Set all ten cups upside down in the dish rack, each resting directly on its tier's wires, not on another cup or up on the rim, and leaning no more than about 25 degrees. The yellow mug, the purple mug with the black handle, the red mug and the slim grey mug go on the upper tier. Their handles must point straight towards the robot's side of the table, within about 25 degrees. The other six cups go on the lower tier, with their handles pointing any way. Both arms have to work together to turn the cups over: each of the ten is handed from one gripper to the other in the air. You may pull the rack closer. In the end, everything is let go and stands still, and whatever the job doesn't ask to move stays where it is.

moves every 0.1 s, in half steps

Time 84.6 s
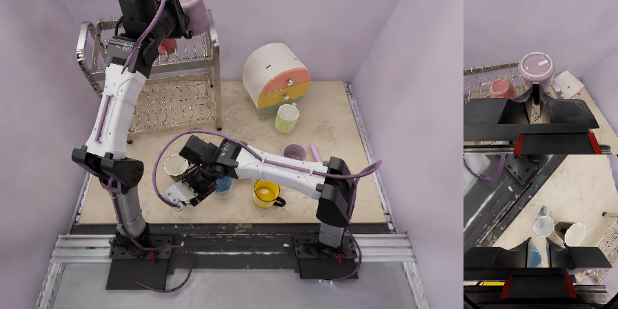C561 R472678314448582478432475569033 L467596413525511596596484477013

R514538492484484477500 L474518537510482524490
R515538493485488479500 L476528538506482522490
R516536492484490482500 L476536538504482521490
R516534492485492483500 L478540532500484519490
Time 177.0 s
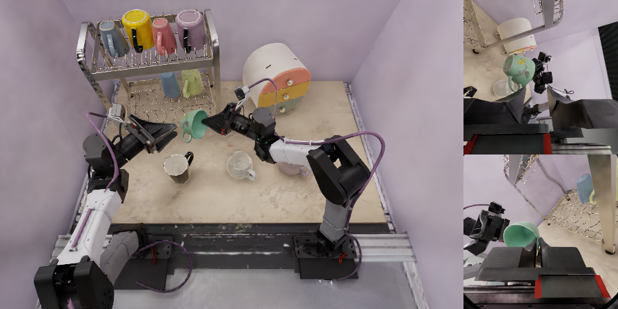C561 R479657372411491545529565570006 L459641350567497574517403481048

R539344467520488563494 L548446445475518463500
R537358473520492556494 L540454454481514469500
R542352461519488559494 L545442451479514466500
R534370472519492547494 L527458474484506477500
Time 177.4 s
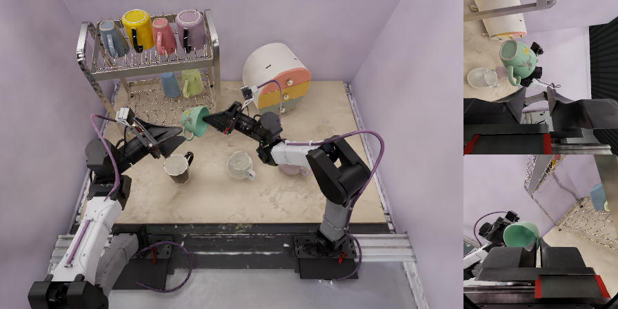C561 R481648368411475539513568572006 L467635342573494568501401489048

R531388478517496539494 L515468486487502482500
R528404492516500530494 L502476496495498491500
R527418498515504524494 L497478502499496494500
R526426500513504520494 L497478502
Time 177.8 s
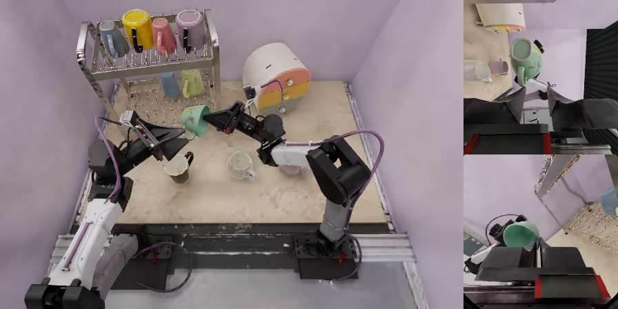C561 R481644366412468536506567574006 L468634341574494567496400495048

R525430503511506519494 L498476501503496498500
R523434503511506519494 L497478499506496499500
R517440501509504515494 L499478498506498499500
R511448498510504513494 L499484498
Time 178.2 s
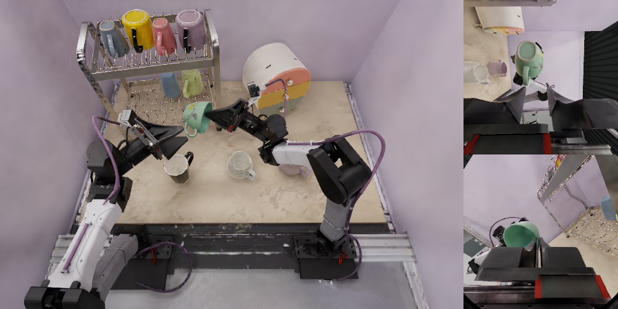C561 R483640366414463536503566575006 L468633341573493568496400495048

R509458499508504509494 L500490500
R505468501506504506494 L500494500
R502480503
R499492505
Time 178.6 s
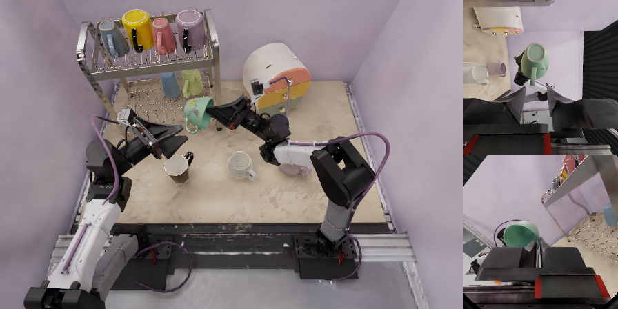C561 R485635366416459535501564577006 L468632341573492568495400494048

R497500507
R496506505
R498510504
R498510504
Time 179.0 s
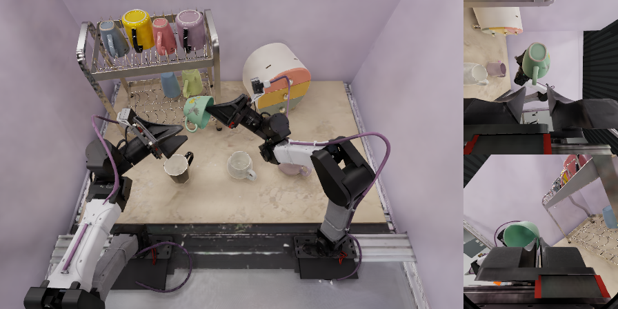C561 R485634366416458535501563578006 L468631341573492568495400493048

R498510504
R498510504
R498508501
R498506501
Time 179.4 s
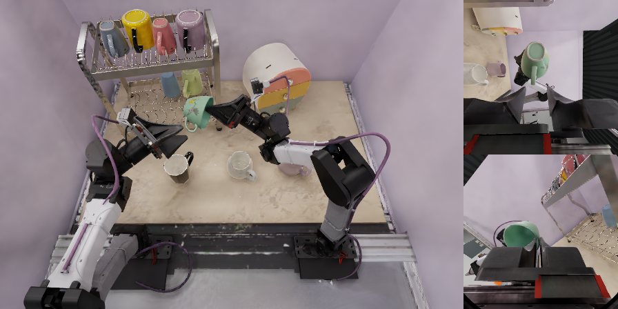C561 R484635366416459536502564577006 L468631341573492568495400493048

R498504501
R498504501
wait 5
R500504500
R500504500
R500504500 L512508509513500506500
R500504500 L524514516523502511500
R500504500 L524514516525502510500
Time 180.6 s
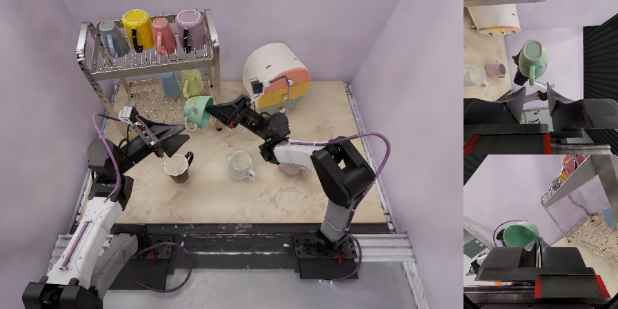C561 R484635366416459536502564577006 L470631342575490565496401488048

R500504500 L521516522520498509500
L514512522513494506500
L515508517510494505500
R499504498 L513508518507494503500
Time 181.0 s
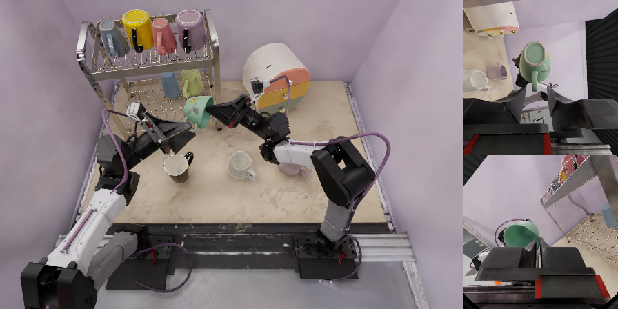C561 R484635366416459536502564577006 L474632345576489564498401485048

R499504498 L510504520505494504500
R499504498 L510500520507492503500
R499504498 L509496518507494503500
L509494515508494502500
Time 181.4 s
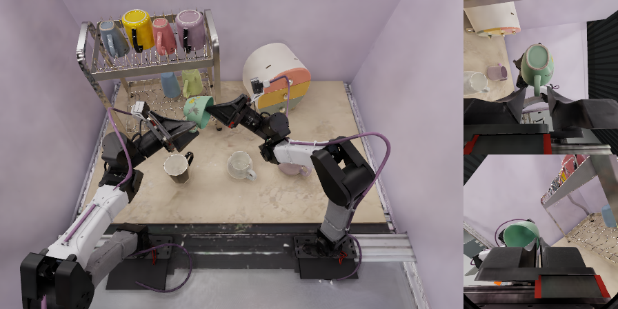C561 R484635366416459536502564577006 L476633347576489564498401485048

R499504498 L504496514507494503500
L501496509507494503500
L499496505507494503500
L499498505507494503500
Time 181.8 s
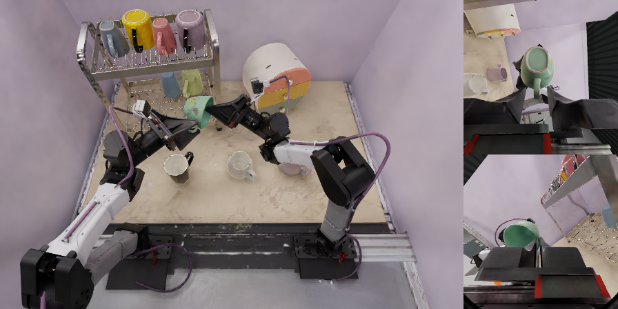C561 R484635366416459536502564577006 L476633348575489565498401485048

L498498504507496503500
L498498504507496503500
L499498503505496501460
L499498503504498502460
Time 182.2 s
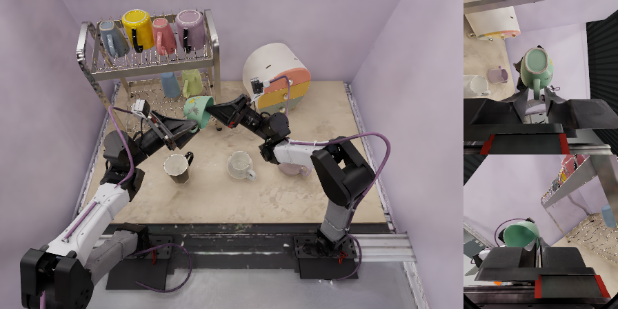C561 R485635367416459536502563577006 L476633348575488566500401483024

L498500501503498501465
R495504496 L498500501500498500489
R495504496 L498500501500498500489
R496504498 L498500501500498500489
R496504498
R496504498
R496504498
R496504498
R496504498
R496504498
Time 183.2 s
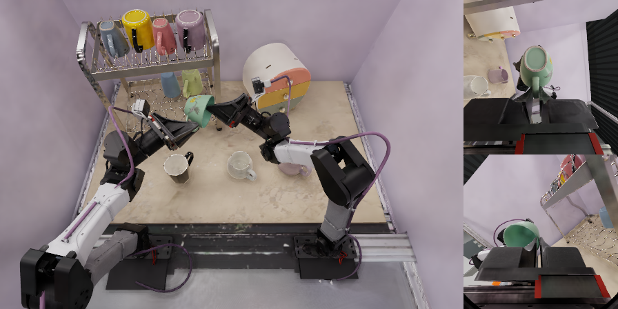C561 R485635367417459537503563577006 L476633348574488566500402483012

R498504497
R498502497
hold
R499502498499500498528
R499502498499500498528
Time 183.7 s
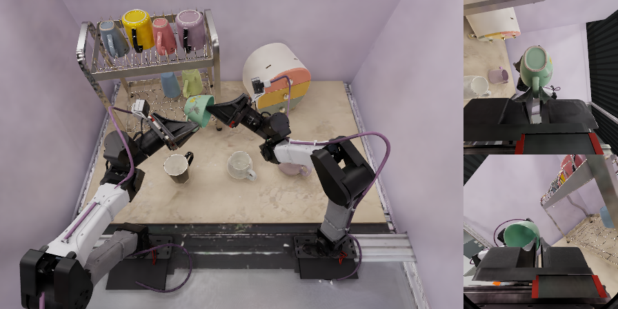C561 R485635367416459536502563577019 L476633348573488567500402483012

R499502498500500500525
R502502503 L503500493
R503502505 L505500492500506500490
R503502505 L505500492500506500490
R503502505 L505500492500506500490
R520504502 L495500491
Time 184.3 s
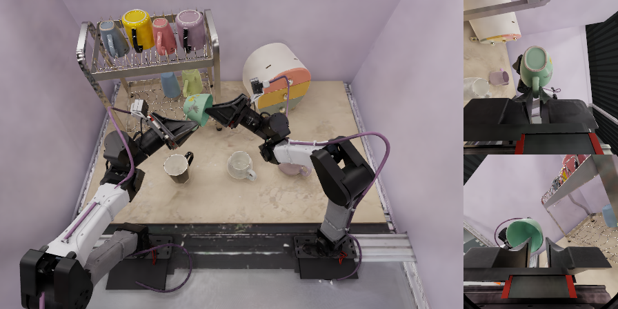C561 R484635366416459535501564577033 L476633349573488568501402482012

R538508498 L485500491
R565512491 L469496495
R588508486 L456494501
R584492477508498498500 L459500506501502506490
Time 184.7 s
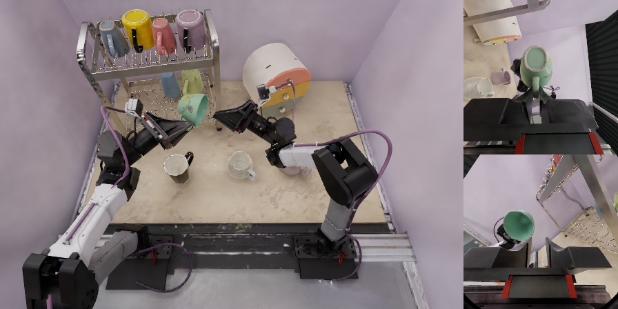C561 R492642367415463539505567574033 L471632349573489568502402481012

R570478464516494492500 L469506507505502511490
R538480455523488484500 L484514512509500523490
R520494455522484475500 L489522521513498532490
R499514461524484467500 L493530530516494542490
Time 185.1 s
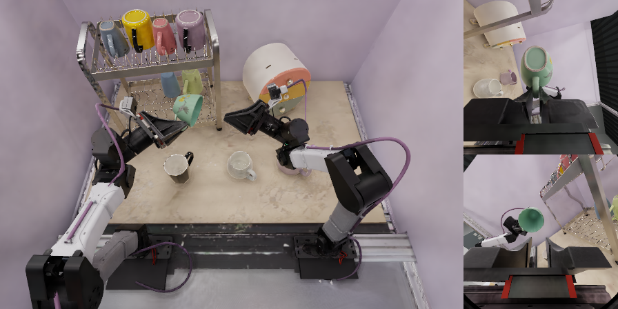C561 R498640362412465531504561579033 L468635351573493568511403478012

R490532464523482458500 L492538537519490547490
R477542467526482454500 L493550542520488551490
R470542467529480452500 L491558547521486553490
R459536467532476452500 L490562553522486555490
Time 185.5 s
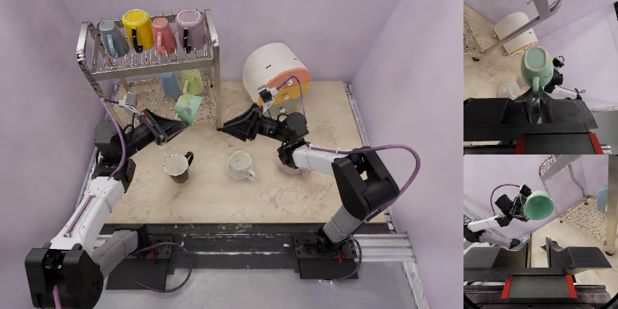C561 R496647358405480523509554584033 L467640355571501570530409471012

R452532464535474453500 L488562554523488556490
R447534460536472455500 L484564559525490557490
R449540459536472455500 L480564564528490558490
R452544459534472456500 L478564567529494555490
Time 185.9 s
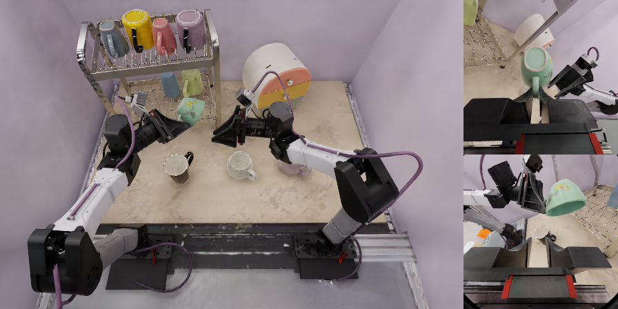C561 R486653352400501506506538592033 L465653363566514574556425464012

R454544463532472457500 L475562571530496552490
R469538472526478466500 L479538557527498540490
R471546476521480466500 L479528562530500538490
R471556476519480465500 L478520567532504537490
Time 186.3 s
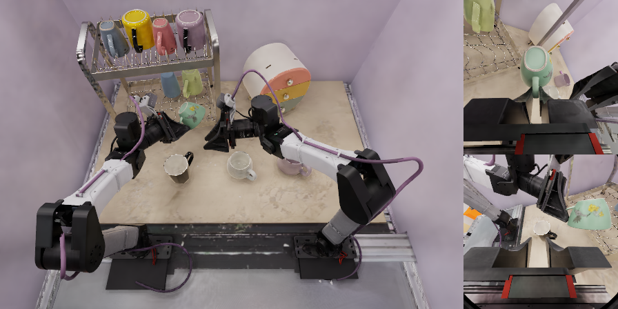C561 R480656348401516496500524597033 L462665370562523575570440460012

R469556477517482466500 L480518571531506532490
R467550476518482468500 L476526576529506532490
R470546478518482468500 L472528578526508531490
R470544481520482467500 L474526584527510533490
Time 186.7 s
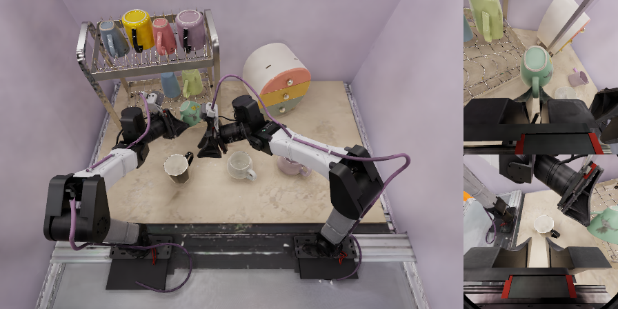C561 R474662344405530489494517598033 L459673380560528575577455455012

R471544480520482467500 L477524589524512532490
R474544476518482468500 L482524586522514531490
R477544477518482468500 L485526587519516531490
R485534483513486476500 L488518566515514524490
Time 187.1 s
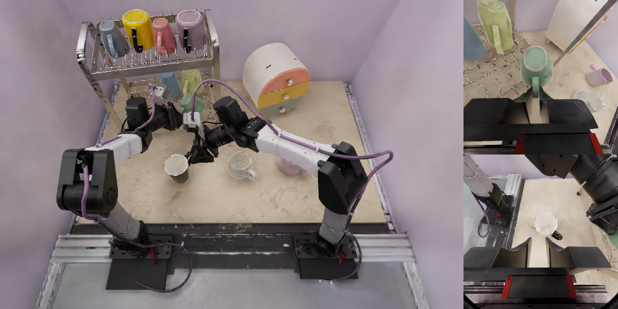C561 R468667341411544484487510599033 L456679393559531574580470448012

R485534483515484475500 L493528561508514525490
R482532483514484473500 L496538559505514527490
R476530480517482473500 L498544567502514529490
R480528479513484476500 L501544556500512526490
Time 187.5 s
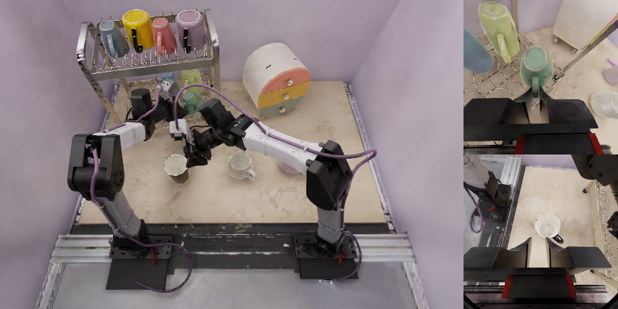C561 R464671339417553482482505598033 L455683402559535573581481444012

R489530478511486477500 L505532546500508523490
R493524485509488480500 L512516539501506521490
R493520488508490483500 L518504538503504520490
R493516488508490486500 L516500535503502517490
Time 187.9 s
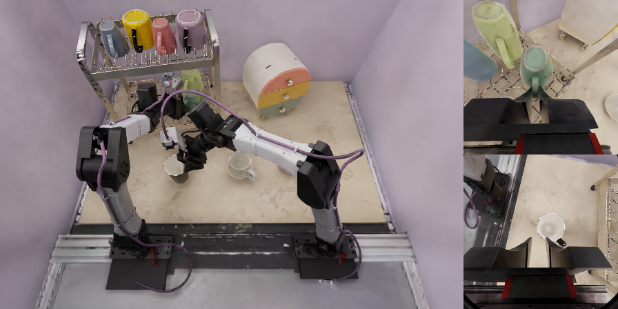C561 R461675336424562480476502597033 L456686410556541571580492441012

R494514487506490487500 L512504528501502513490
R495510489507492489500 L507510524498500513490
R496508490505492490500 L506510522499500510490
R495506491505492490500 L508508521499500510490
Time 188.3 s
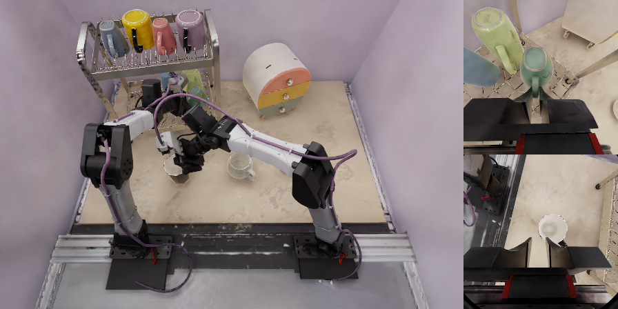C561 R460677335427566480473500596033 L457687413554544572581497441012

R495506491504492491500 L510504520501502509490
R495506491505494492500 L510502520500502507490
R499506491501494495500 L507502515
R500502493502496496500 L505502509
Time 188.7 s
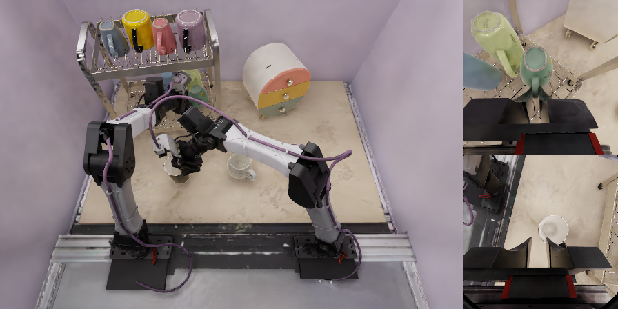C561 R459678334430568480472500596033 L458687415553545572581500441012

R500498496 L503502505
R501498497 L505502504
R500498496 L506500506
R500496496 L506500506
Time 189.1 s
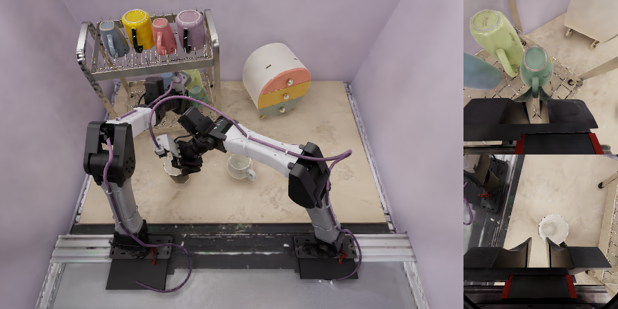C561 R459678334430569480472499596033 L458687415552546572581500441012

R500496496 L506500506
R498496497 L504500502
R501500497
hold
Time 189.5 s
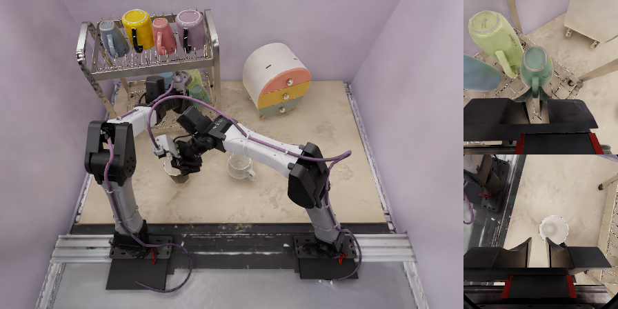C561 R459677334430569479471499596033 L459687416553546571580500441012

hold
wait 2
R488526500498502501500 L500512500
R474552500498506501500 L499524498
R467570496498506501500 L499534498
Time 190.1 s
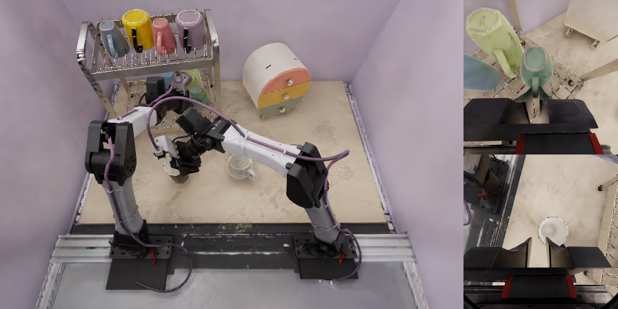C561 R457680334430568480470498595033 L459688416553547571580500441012

R467584492497506499500 L499538498
R476570496496506498500 L500538496
R482546502500506500500 L499538491
R490522506501506502500 L498538489
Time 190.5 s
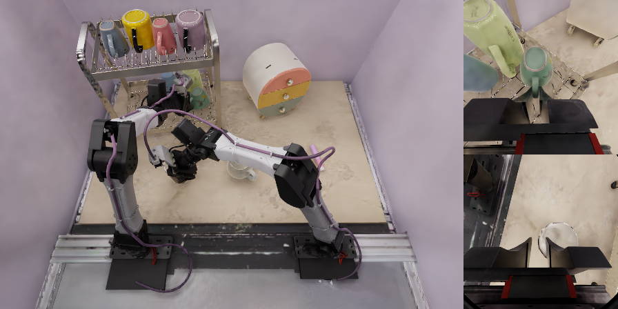C561 R454689332431569479470500595033 L459691417553546571580500441012

R496512505501506502500 L498534489499500498490
R501512502498506501500 L498528492
R504514500497506499500 L498522492
R506514499496506498500 L498518489
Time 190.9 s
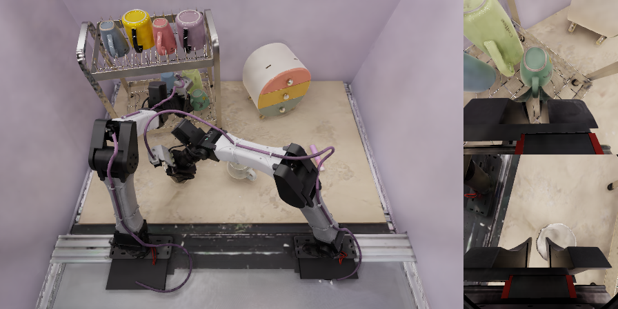C561 R453690333430569480471498596033 L459694417553546571580500441012

R504510500496506498500 L498516489
R504506500497504499466 L498516489499500498523
R502502499500502500466 L498514489499500498523
R502500499500502500479 L499506494499500498521
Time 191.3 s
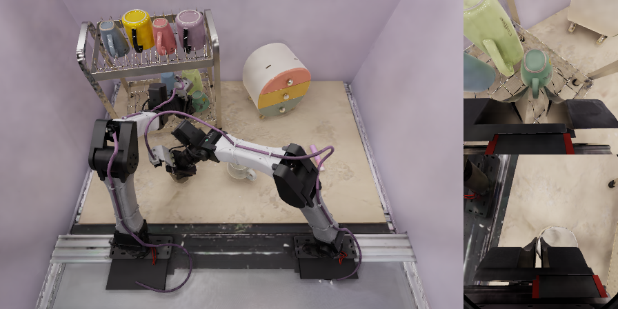C561 R452690333430568481473499596008 L459694417553545572580501441033

R505502497499500498493 L499510491
R505502497499500498493 L501512490
R505502497499500498493 L501510490
R505502497 L500508493
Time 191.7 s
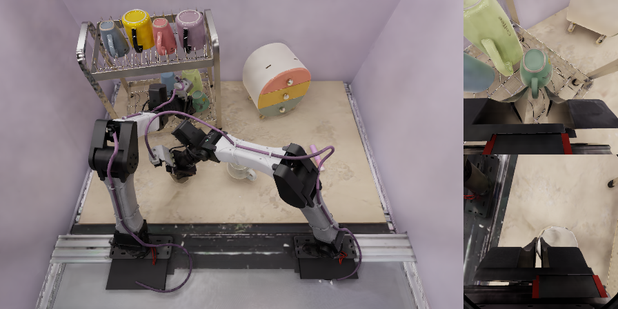C561 R452690333429568481473499596008 L459695416553544572580501440034

R516486495 L490496480
R525470494 L480484468
R539442490506498494493 L462456441
R551412488513496490493 L445416428
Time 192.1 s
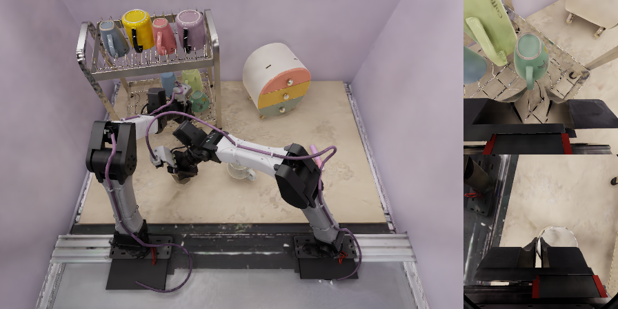C561 R455690332432570481473500596008 L457696410553548569580497440034

R541414491512496493493 L451410450507498500500
R523416500514496501493 L470432474508500502500
R495416508516496514493 L492474491
R482414513517494520493 L496508490
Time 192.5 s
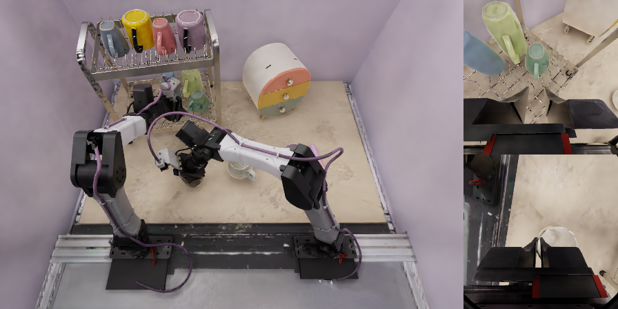C561 R462690330439577480474505596007 L452685406553544573581499442034

R478414514517496520493 L499510491
R478414514517494520493 L500508493
R476418515515496521493 L500504496
R476430515514496519493
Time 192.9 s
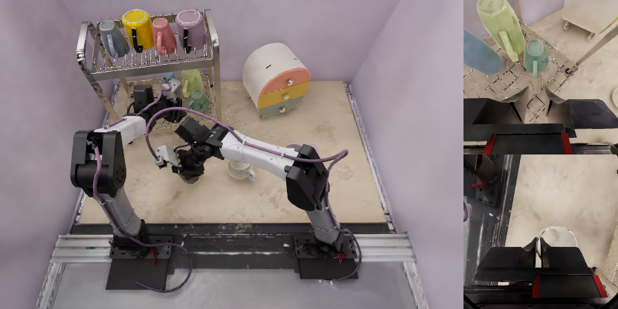C561 R461683331436575482472499596007 L451686405553546571581499441034

R484458508508498514493
R489490505504498507493
R492512502 L501496502
R496518500 L501496502
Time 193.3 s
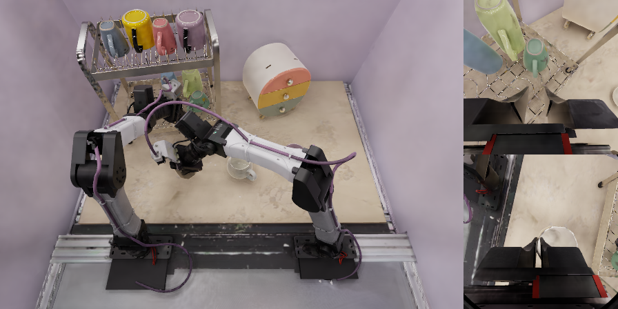C561 R460677332432572484472494596007 L451687405553547571580499441034

R496518500 L501496502
R496518500 L499496503
R497520499 L499496503
R500520500 L499496503
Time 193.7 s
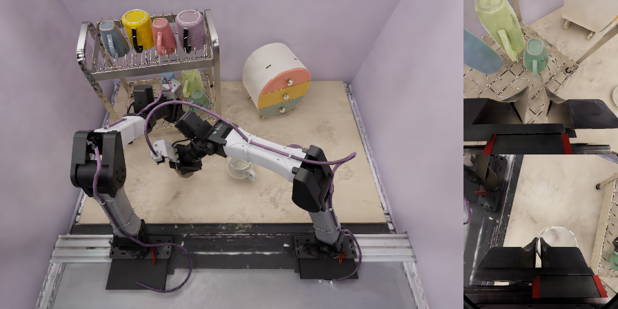C561 R459677332432571485472493596007 L451687405553547571580499441034

R502520499 L501496502
R503522498 L501496502
R502520496497500495493 L501496502
R503518498 L499496503
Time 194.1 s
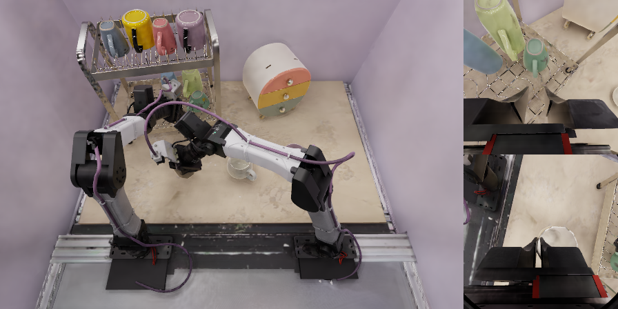C561 R459678332432572485472494596007 L451687405553547571580499441034

R503514498 L499496503
R503508498 L499496503
R503504498 L501496502
R505502497 L499496503
R503502498 L499496503
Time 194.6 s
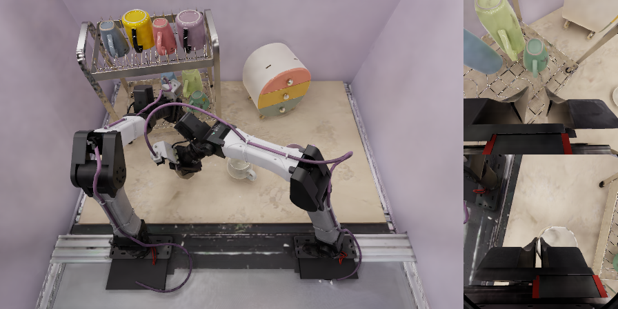C561 R459679332433572484472494596007 L451687405553547571580499441034

R503500498 L499496503
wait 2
L501496502
hold
L501496502
L499496503
hold
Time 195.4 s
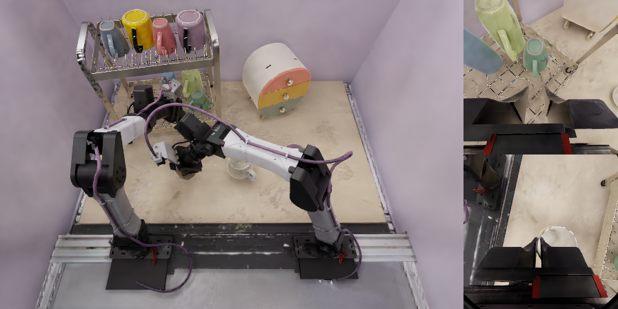C561 R459680332433573484472495596007 L451687405553547571580499441034

L498496501
hold
R511484498508498498493 L496484474504498500500
R521472496515496493493 L494472448
R530462496521496492493 L491466428504496500500
